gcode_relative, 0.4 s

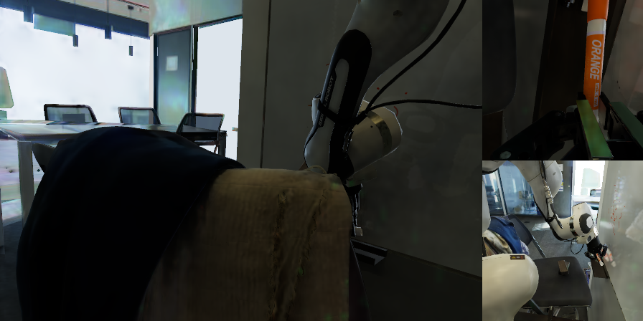R 464 -321 168, -1 -42 -91, 23 -89 40, 16. Camera 103 403 439, 71 -68 -15, -69 -73 5

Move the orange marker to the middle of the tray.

G91 G1 X0.5 Y-6.3 Z-21.9 A0.3 B-0.7 C-1.0 S0.4
